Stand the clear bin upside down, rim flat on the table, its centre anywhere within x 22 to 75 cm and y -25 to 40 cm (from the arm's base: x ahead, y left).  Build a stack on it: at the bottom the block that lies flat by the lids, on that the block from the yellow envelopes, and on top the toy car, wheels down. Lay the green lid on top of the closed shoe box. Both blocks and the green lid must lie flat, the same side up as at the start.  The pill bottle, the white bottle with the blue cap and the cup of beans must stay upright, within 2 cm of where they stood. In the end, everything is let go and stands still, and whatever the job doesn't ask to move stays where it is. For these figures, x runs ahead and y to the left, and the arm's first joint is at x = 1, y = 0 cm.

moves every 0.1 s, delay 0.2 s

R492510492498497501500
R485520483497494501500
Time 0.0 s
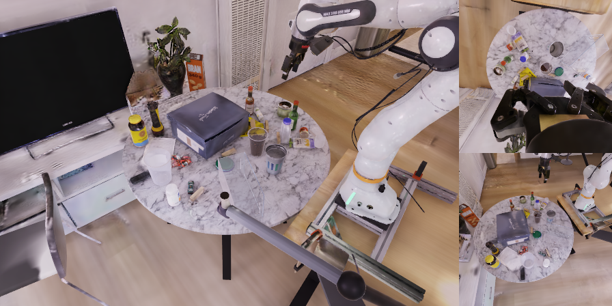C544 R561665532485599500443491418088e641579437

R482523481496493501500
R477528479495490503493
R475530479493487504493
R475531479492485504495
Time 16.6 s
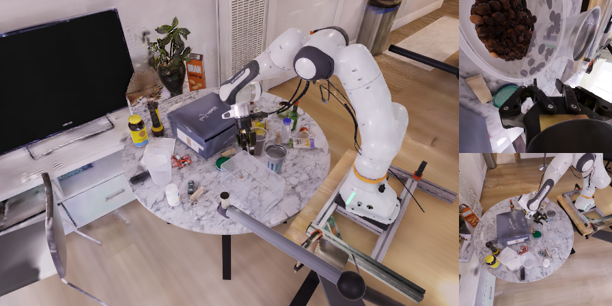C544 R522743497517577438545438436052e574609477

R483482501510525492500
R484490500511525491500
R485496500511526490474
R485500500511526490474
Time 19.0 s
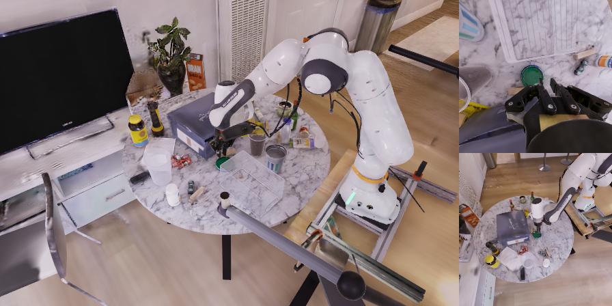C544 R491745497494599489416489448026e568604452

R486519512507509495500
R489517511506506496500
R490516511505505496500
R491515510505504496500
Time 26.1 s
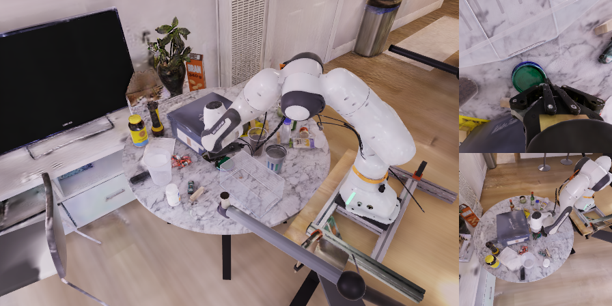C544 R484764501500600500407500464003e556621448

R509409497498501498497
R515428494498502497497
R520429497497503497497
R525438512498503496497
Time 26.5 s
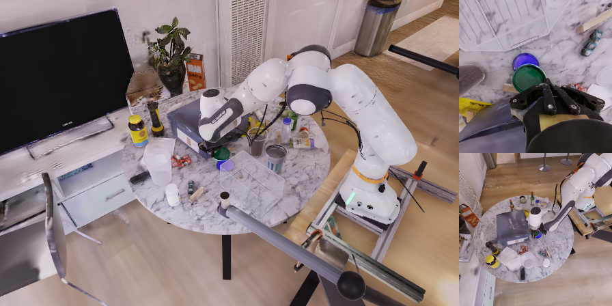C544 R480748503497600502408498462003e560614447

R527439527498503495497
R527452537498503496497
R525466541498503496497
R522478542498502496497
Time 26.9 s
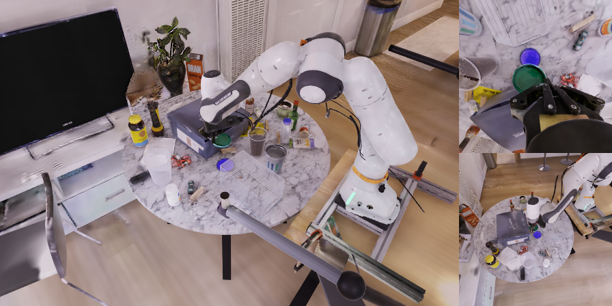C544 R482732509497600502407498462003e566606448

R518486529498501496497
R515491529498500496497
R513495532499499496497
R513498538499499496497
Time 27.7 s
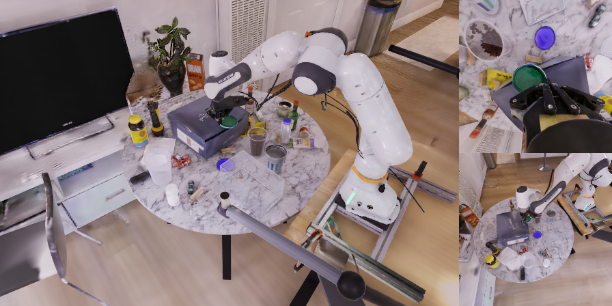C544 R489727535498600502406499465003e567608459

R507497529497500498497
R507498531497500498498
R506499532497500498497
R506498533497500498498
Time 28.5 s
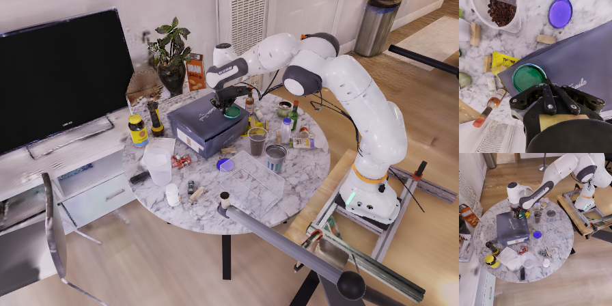C544 R493729557499600502407500464003e564617470

R503502512
R503500510498500498497
R502497505497500498497
R502497501497501499497
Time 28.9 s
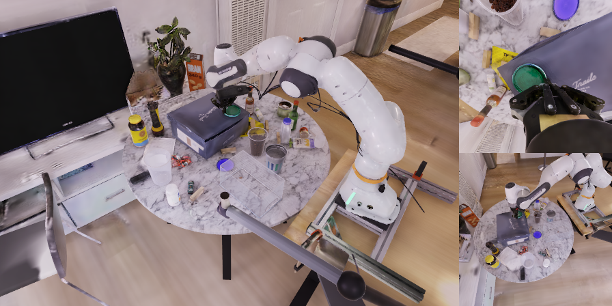C544 R493733562499600503407500464003e563620474

R502498498497501499498
R502500497497501499498
R502501497
R502501497
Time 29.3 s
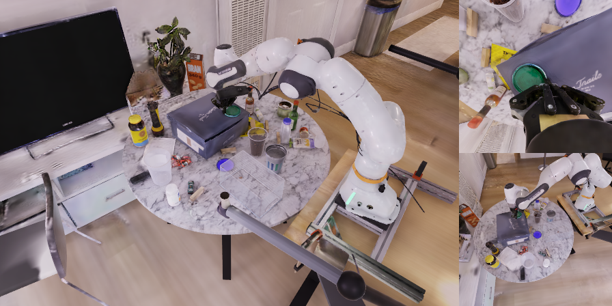C544 R493734563499600502407500464003e563622475

R502499497
R502498497
R502498497
R502498497
R502498497
R502498497
R502498497
R502498497
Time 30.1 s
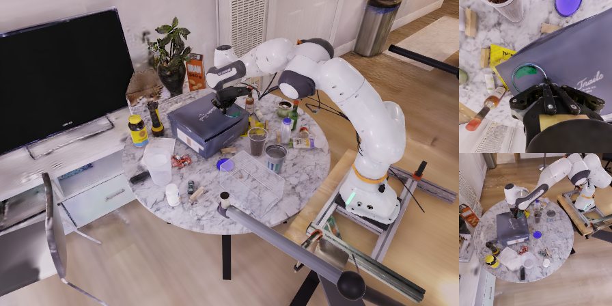C544 R493735563499600501407500464003e563623475

R502498497
R502498498
R501498499
hold
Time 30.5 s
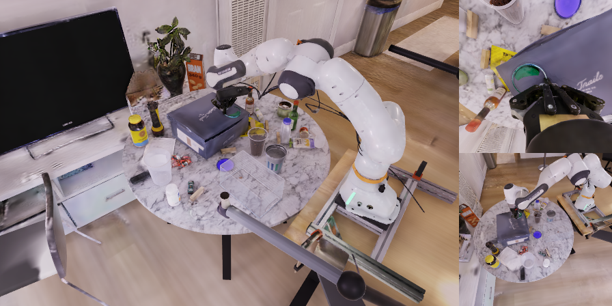C544 R493735562500600500407500464003e563623476

hold
hold
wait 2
R500499500501500500522
R500499500501500500522
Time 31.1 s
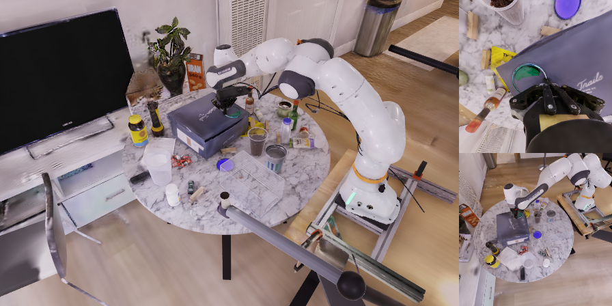C544 R493735562500600499407500464003e563623476

R500499500501500500519
R501499500501500499509
hold
hold
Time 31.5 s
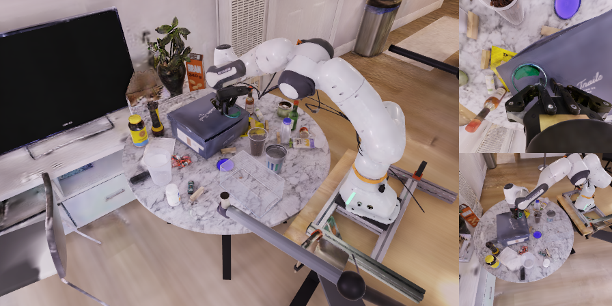C544 R493735562500600500407500464025e563623476

hold
hold
hold
hold
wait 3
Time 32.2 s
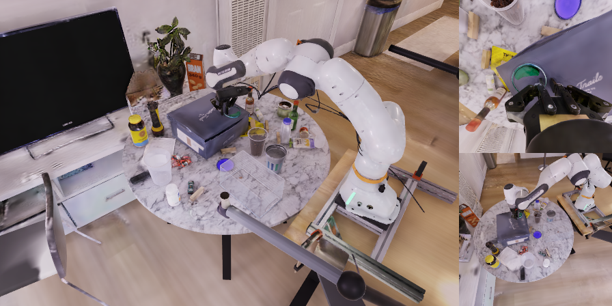C544 R493735562501600500407501464024e563623476

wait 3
R500485496
R500469493
R501466478501499502500
R503469462502498502500
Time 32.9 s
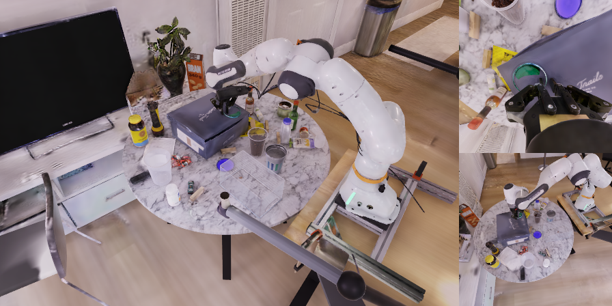C544 R493733563501600501407501464024e563622475

R505477453502497502500
R506488448503497503540
R507496447504497503540
R509500448505497503540
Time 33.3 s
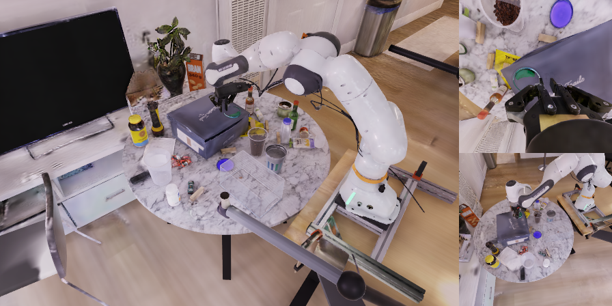C544 R492724553500600504408501462027e566613467

R510501448505497503540
R509500448505497504540
R509498450505497504533
R509499450505497504524
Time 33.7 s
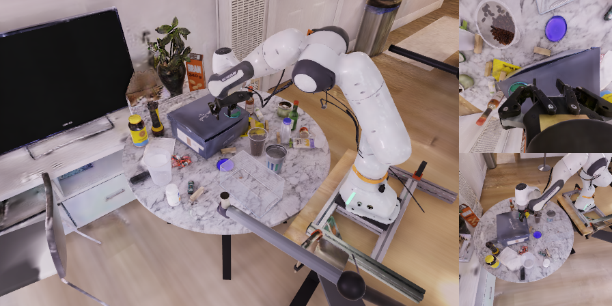C544 R493726538498600509409502459064e569605458

R509500451505497504514
R508501453505497504505
R508512462504497504500
R509523470504497504500
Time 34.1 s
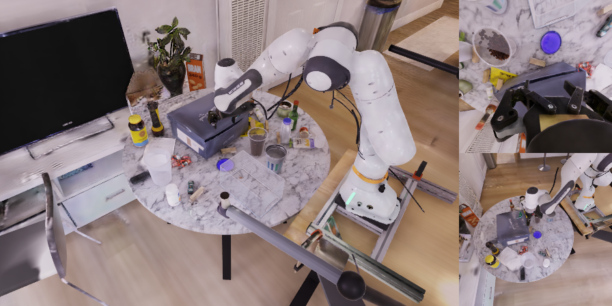C544 R494727523496599514410502456088e573599451

R508522483503498503500
R506528496502499503500
R503533506502500503500
R501540514501500503500
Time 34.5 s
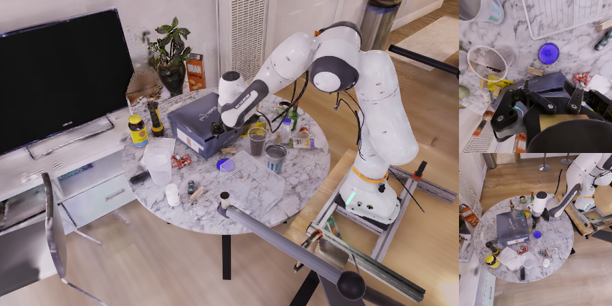C544 R497733515494599516411502454088e574598448

R500545518
R498535517
R496532517
R492528515
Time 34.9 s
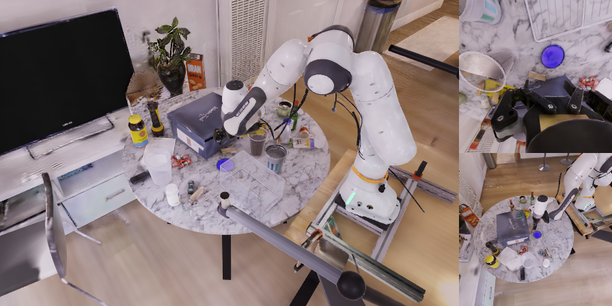C544 R500742516493598516411502455088e570602450

R491526514501498502500
R492522513
R492521513
R492518512500498503500
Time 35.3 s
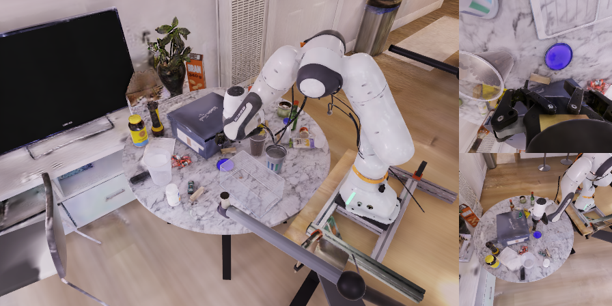C544 R501750518494598517411502455088e566606452

R492517512500498503500
R492515512500498502500
R492514511
R492514510
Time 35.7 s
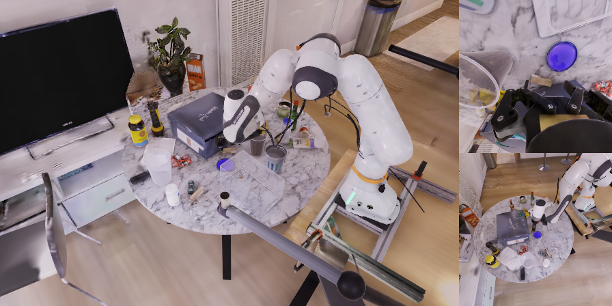C544 R501754519494598517411502455088e564609454

R492515509501498503500
R493512509501498503500
R493509509501498502500
R493507508
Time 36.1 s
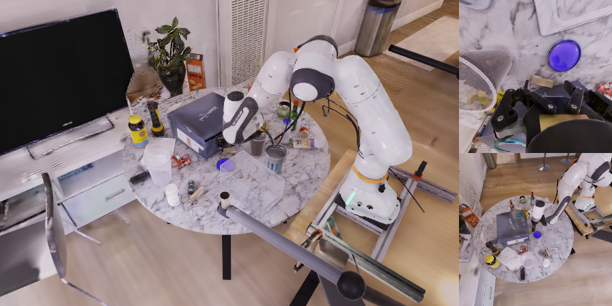C544 R501757520494598517411502455088e563611455

R492505508
R493504507
R493505507
R494505506
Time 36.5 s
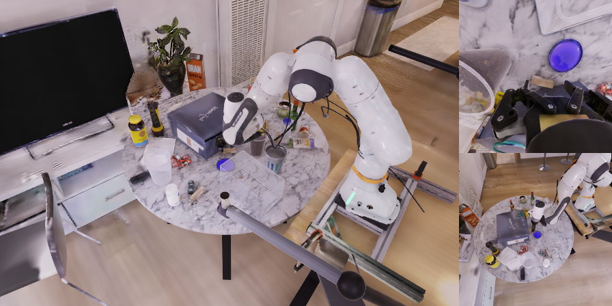C544 R501757521494598517411502455088e562612456

R496504505
R498503503
hold
hold
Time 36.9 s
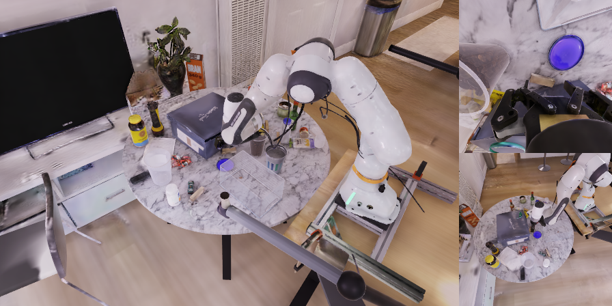C544 R499759522492598517411501454088e562613456

R500498498
R500498498
R501498499
R501498499
R501498499
R501498499
R501498499
R501498499
R501498499
R501498499
R501498499
R501498499
R501499499
R502499499
R502500499
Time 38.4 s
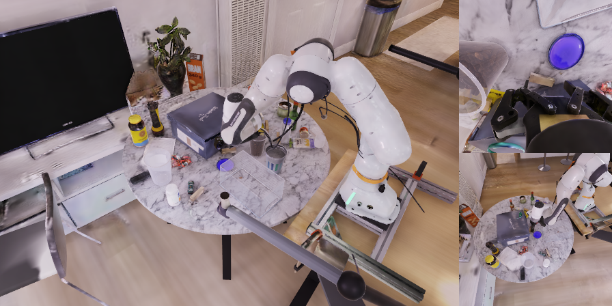C544 R498759523492598518411501454088e561614457

R502500499
R503504502
R504508504
R504509505499499500500
R502511507
R501513507
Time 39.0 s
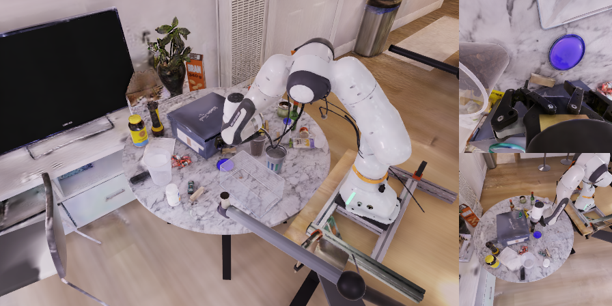C544 R499759522492598517411501454088e562613457

R499514507
R498513506
R496514506
R495516506
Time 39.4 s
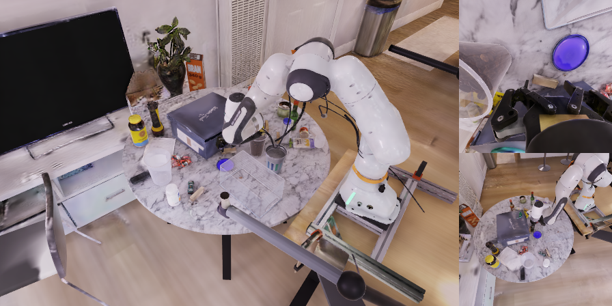C544 R501761523492598516411501454088e562614459

R494514506
R494513506
R493511507
R493510507
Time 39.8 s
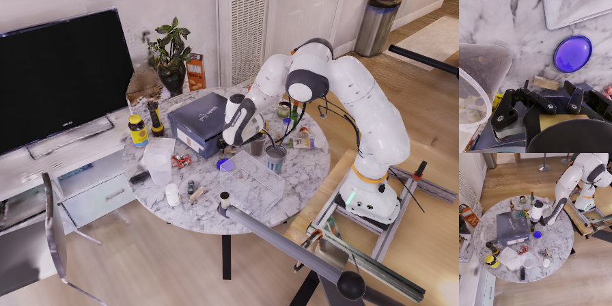C544 R502762523493598516411501454088e561615459

R493509507
R493509506
R494508506
R496507504
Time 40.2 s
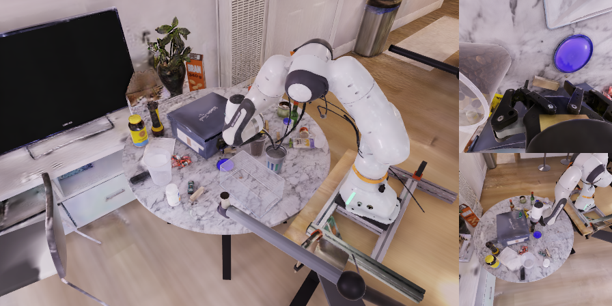C544 R501763524492598516411501453088e561615460

R497504502
R498501501
hold
R500497499
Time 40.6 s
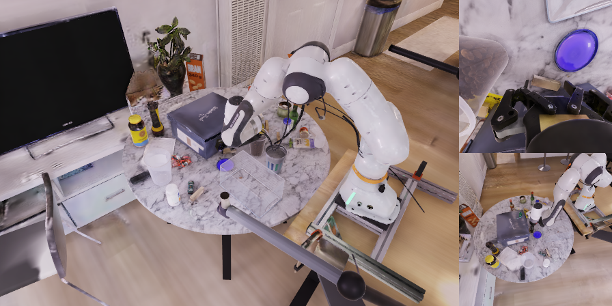C544 R500765525492598517412501453088e560618461

R501498499
R502498498
R502498498
R502498498
R502498498
R502498498
R502498498
R502498498
R502498498
R502498498
R501498499
R501498499
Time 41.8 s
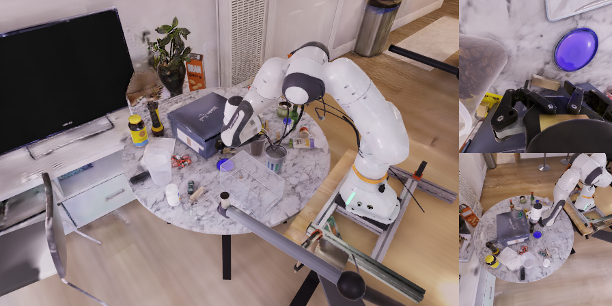C544 R500765525492598517412500453088e560618461

hold
hold
hold
hold
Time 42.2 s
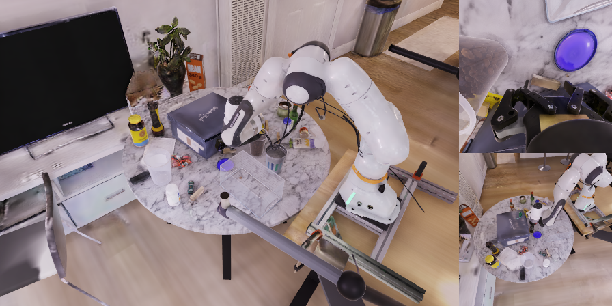C544 R500764525491598517412500453088e560617461

hold
R499504501
R498506503
R498507504
R497510504
R497513505
R497514505
R497515506
R496515507
R495513507
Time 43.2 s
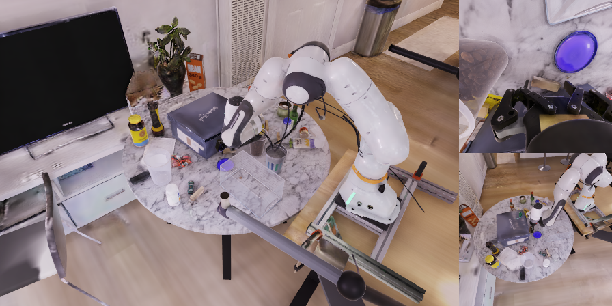C544 R500766524492598516412501453088e560618461

R494511508
R494510508
R493509508
R493509508
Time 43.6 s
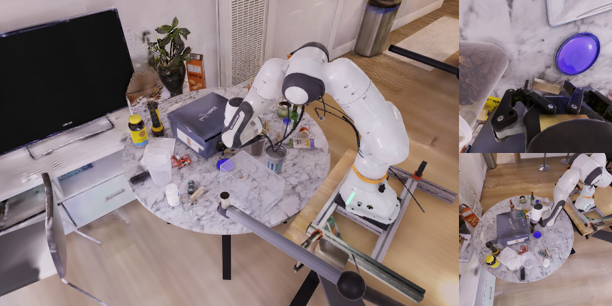C544 R501767524493598516412501453088e559618461

R494508508
R496507506
R498504503
hold
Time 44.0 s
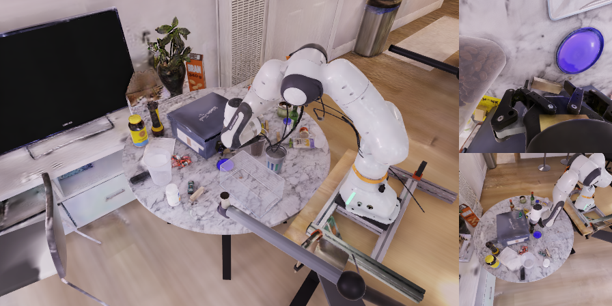C544 R500768526492598516412500453088e559620462

hold
R500497499
R501497499
R501498499
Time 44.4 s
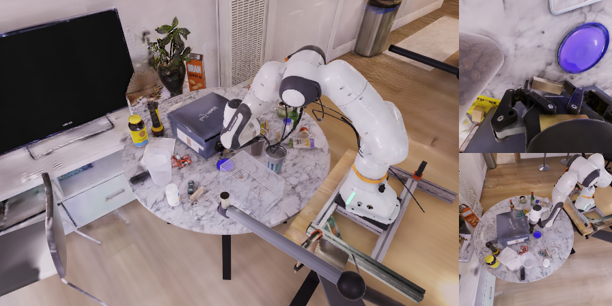C544 R499770526492598517412500453088e558622463

R502498499
R502498499
R502498499
R502498499
R502498499
R502498499
R502498499
R502498499
R502498499
R502498499
R501499499
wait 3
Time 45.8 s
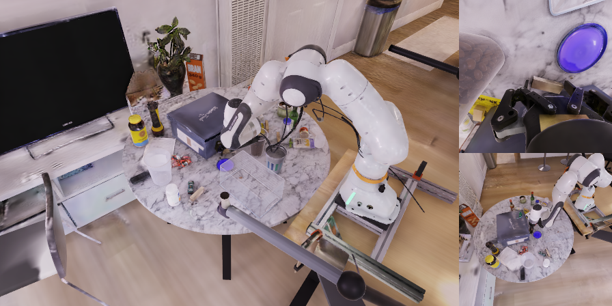C544 R499769526491598517412500453088e558621463

hold
R500500500500500500460
R500500500500500500460
R500500500500500500460
R500501499500500500460
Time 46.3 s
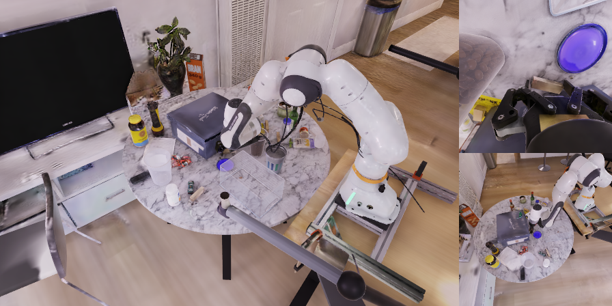C544 R499769526491598517412500453079e558621463

R500501499500500500460
R500501500500499500460
hold
hold
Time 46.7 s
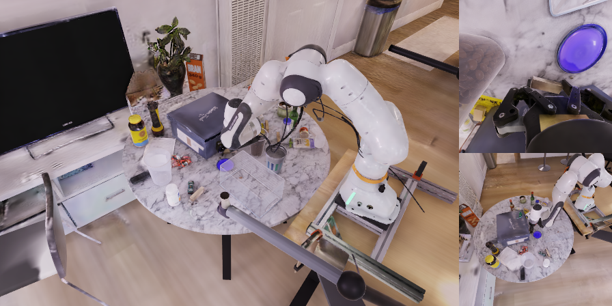C544 R499769526491598517412500453079e559621463

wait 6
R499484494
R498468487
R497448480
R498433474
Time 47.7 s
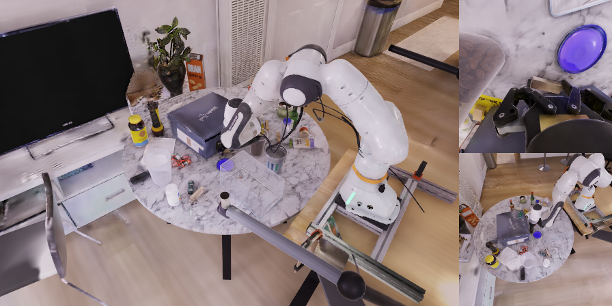C544 R499768526491598517412500452079e559620462

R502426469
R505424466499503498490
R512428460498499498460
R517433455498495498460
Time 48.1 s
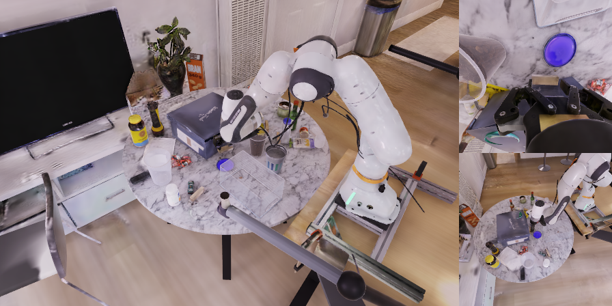C544 R496752520489598518413499450069e565609455

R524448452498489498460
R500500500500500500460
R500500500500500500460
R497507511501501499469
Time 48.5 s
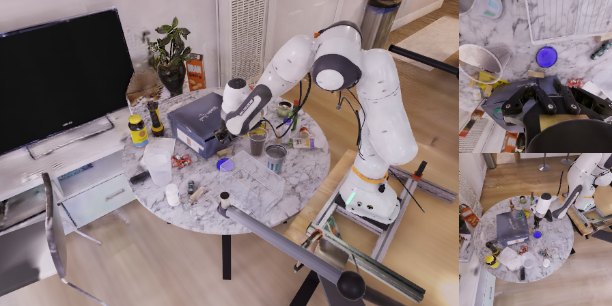C544 R497733508487598516418498443031e575597448

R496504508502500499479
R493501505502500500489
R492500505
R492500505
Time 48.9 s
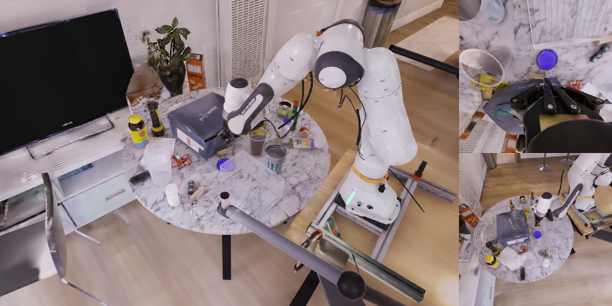C544 R498735509488598516417499444001e576596448

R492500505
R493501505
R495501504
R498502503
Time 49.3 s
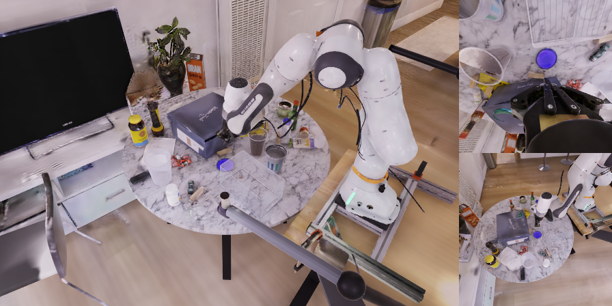C544 R497735510487598516418499443000e576596448

R500501502
hold
hold
hold
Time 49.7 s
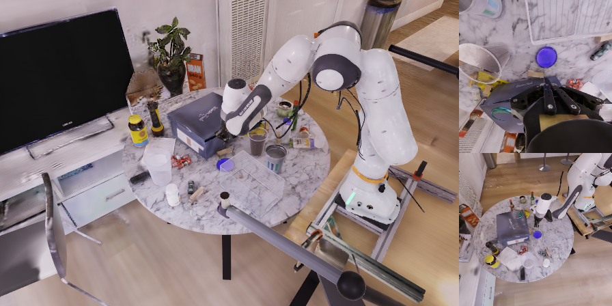C544 R496735510487598517418500443000e575597448

hold
hold
hold
hold
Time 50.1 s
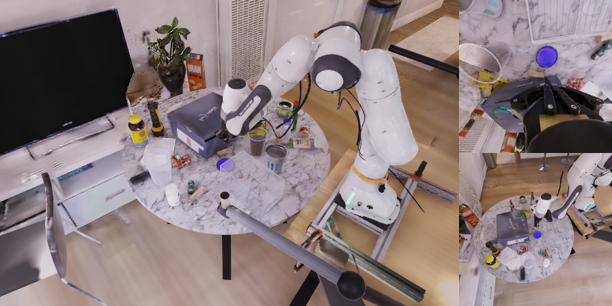C544 R496735511488598518417500444000e575597447

hold
hold
R500509505500502500540
R498520510500503500540
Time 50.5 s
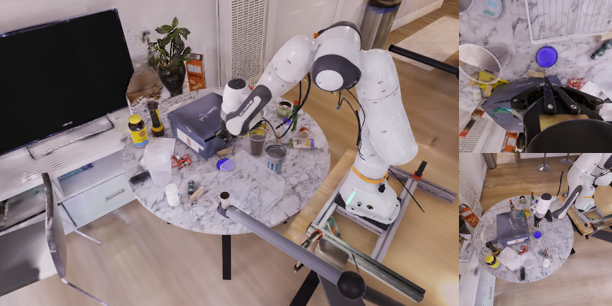C544 R496735511488598518417500444000e574597447

R497530515501505500540
R494538518501506500540
R492542520501506500540
R490543520501506501540
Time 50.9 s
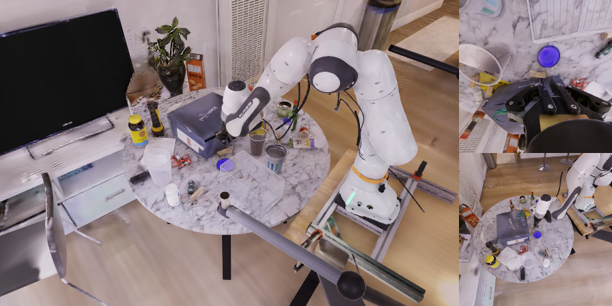C544 R497740513489597519415501447031e571601448

R489542519501506501540
R489540518500505501538
R490530513500504501529
R491526511499503502519
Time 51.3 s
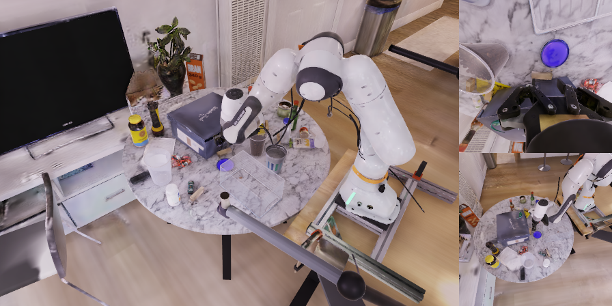C544 R496749518490597522413502450064e565607450

R491523510499502502510
R492521508499502502500
R493520508
R494518506
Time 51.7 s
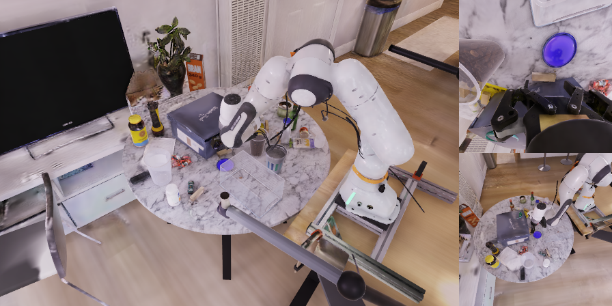C544 R495756521491597523412503452088e561614453

R494517505
R494516505
R495513504
R495513504
